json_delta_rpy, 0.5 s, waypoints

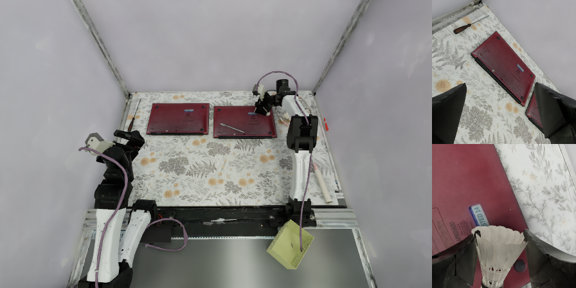R 590 -209 58, 41 68 -61, 91 -37 19, 54. L 220 344 314, 90 38 -22, 43 -66 61, 87. Camera -185 6 982, 50 2 -86, 0 -100 -2

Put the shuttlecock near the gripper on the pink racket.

{"right": {"position": {"x": 42.6, "y": -91.1, "z": 38.3}, "rotation": {"roll": 0.2, "pitch": -0.8, "yaw": -32.8}, "grip": 0.55}, "left": {"position": {"x": 0.0, "y": 0.0, "z": 0.2}}}
